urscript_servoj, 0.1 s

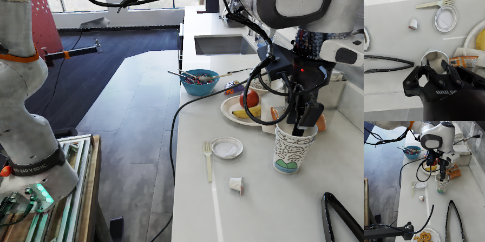R joints -14 22 -2 -96 1 119 4, 638 -178 137, 0 0 -100, 35 94 0, 47. Camera 292 -540 446, 17 82 -55, 97 -23 -4
servoj([-0.2455, 0.3864, -0.0308, -1.6713, 0.0143, 2.0725, 0.0742])
rq_move(120)

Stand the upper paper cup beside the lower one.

servoj([-0.2460, 0.4088, -0.0304, -1.6698, 0.0152, 2.0955, 0.0736])
